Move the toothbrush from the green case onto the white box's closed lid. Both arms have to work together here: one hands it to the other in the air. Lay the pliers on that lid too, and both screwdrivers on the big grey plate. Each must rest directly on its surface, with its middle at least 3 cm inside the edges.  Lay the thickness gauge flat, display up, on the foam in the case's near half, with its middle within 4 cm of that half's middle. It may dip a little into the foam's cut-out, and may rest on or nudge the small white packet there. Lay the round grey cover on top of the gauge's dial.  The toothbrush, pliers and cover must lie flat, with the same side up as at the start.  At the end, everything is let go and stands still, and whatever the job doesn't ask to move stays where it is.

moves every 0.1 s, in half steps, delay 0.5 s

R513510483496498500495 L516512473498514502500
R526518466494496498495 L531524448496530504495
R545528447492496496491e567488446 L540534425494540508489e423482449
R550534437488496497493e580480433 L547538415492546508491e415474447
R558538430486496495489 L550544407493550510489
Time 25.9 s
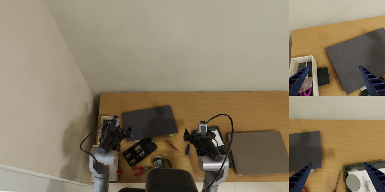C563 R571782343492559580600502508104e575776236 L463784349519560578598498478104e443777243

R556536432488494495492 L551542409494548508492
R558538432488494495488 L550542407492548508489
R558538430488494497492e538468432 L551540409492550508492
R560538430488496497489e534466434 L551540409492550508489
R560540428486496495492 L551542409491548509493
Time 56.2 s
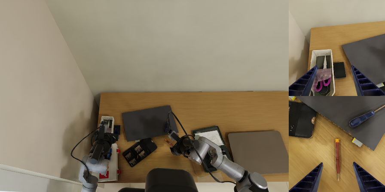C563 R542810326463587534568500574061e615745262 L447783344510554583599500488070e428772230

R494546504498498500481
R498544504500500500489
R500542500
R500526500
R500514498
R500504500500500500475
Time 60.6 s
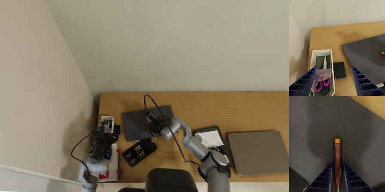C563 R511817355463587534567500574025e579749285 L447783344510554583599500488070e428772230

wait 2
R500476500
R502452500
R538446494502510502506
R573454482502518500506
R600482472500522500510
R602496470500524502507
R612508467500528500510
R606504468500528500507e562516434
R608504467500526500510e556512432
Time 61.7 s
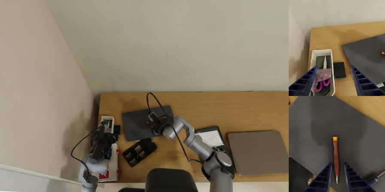C563 R517810353465587536571500570029e584748284 L447783344510554583599500488070e428772230

R608504469500526500507
R610504469500528500510
R610504469500528500507
R608504469500526500510
R604504472500526500507
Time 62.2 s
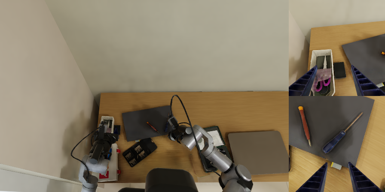C563 R545810345474587543586500551045e604750270 L447783344510554583599500488070e428772230

R581502477500520500507e525494446
R561502482500514500500e514498459
R530500492500508500500
R510498497
hold
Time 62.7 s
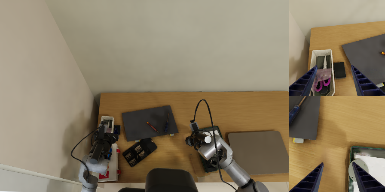C563 R573811337486587548596500528060e617748253 L447783344510554583599500488070e428772230

hold
hold
hold
hold
hold
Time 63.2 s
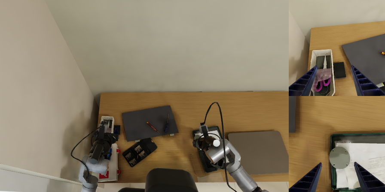C563 R583812334490587549598500520066e620747246 L447783344510554583599500488070e428772230

R500504504
R500510506
R500514504
R500510500
R500510502
R500514504
R500516504
R498510502
R498510500
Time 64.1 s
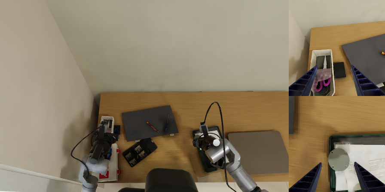C563 R584813335490587549598500520066e620748246 L447783344510554583599500488070e428772230

R498512500
R500516498
R500512498
R500514496
R500514498
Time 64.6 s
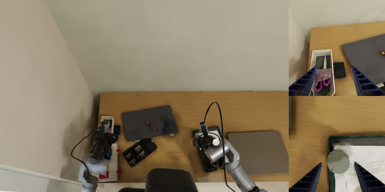C563 R584815336490587549598500520066e619749247 L447783344510554583599500488070e428772230

R500518496
R500516498
R498518496
R500516498
R500516496
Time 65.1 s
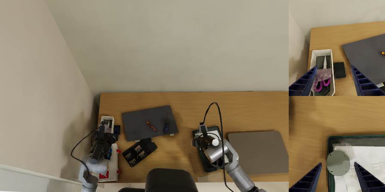C563 R584817336490586549598500520066e618749247 L447783344510554583599500488070e428772230

R500514498
R500500500
R500500500500500500500
hold
hold
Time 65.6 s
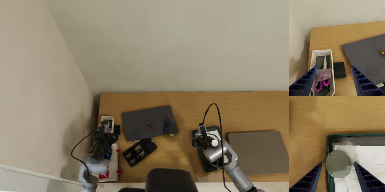C563 R584820336490586549598500520066e618750246 L447783344510554583599500488070e428772230

R500504498498500500460
R500504498498500500460
R500504498498500500460
R500504498498500500460
R500490498498500500460
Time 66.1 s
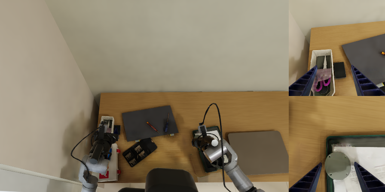C563 R584820337490586550598500520066e617751247 L447783344510554583599500488070e428772230

R500478498498500500460
R500462502
R500452506
R500468506
R500486506
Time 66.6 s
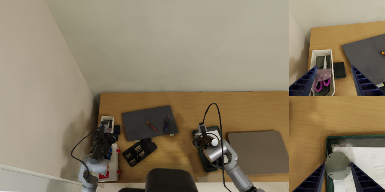C563 R584820337490587549598500520051e618750247 L447783344510554583599500488070e428772230

R500494504
R500494504
R500496502
hold
hold
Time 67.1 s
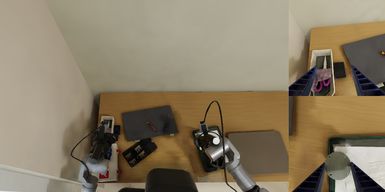C563 R584813336490587548598500520051e619748248 L447783344510554583599500488070e428772230

hold
R521492479
R540486458
R562480432
R573476415
R573486419
R564496428
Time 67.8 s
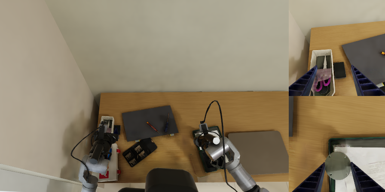C563 R584812336490587549598500520051e620746246 L447783344510554583599500488070e428772230

R536518458
R511536485e489524481
R500528498500502502514e490526493
R500512498500502502514
R502502500500500500511
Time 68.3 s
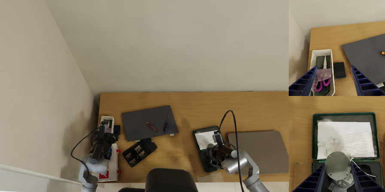C563 R600808319490587549598500520051e629734229 L447783344510554583599500488070e428772230

R502504498
R502504498
R500504498
hold
hold
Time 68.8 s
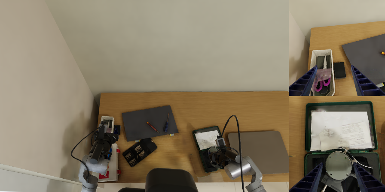C563 R603812316490586549598500520063e629734223 L447783344510554583599500488070e428772230

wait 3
R500480500
R500460500
R501434516502500500505
R502420528502500500505
R503420550502498498510
R502432560502498498508
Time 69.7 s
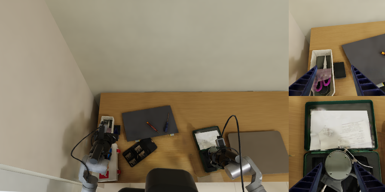C563 R603812315490587549598500519063e629733224 L447783344510554583599500488070e428772230

R505452550502500500508
R504468534500500500505
R503484514
R500494506e498506502
Re498510498
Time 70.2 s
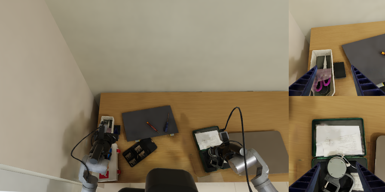C563 R604795322490587549598500520073e632726229 L447783344510554583599500488070e428772230

hold
R500496502
hold
hold
hold
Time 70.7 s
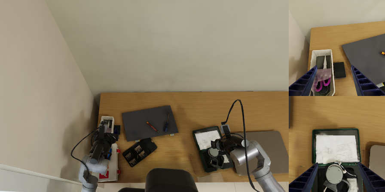C563 R604790327490587548598500520079e632725235 L447783344510554583599500488070e428772230

hold
hold
hold
hold
hold
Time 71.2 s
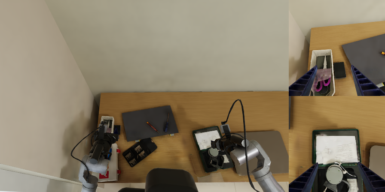C563 R604790328490587549598500520079e632726235 L447783344510554583599500488070e428772230

hold
hold
hold
hold
hold
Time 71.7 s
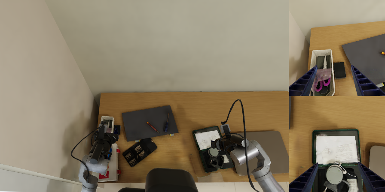C563 R604790328490587549598500520079e632726235 L447783344510554583599500488070e428772230

hold
hold
hold
hold
hold
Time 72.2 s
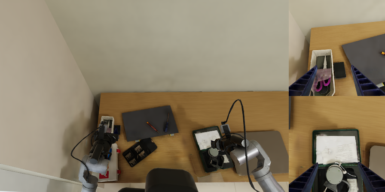C563 R604790328490587549598500520079e632726235 L447783344510554583599500488070e428772230

done
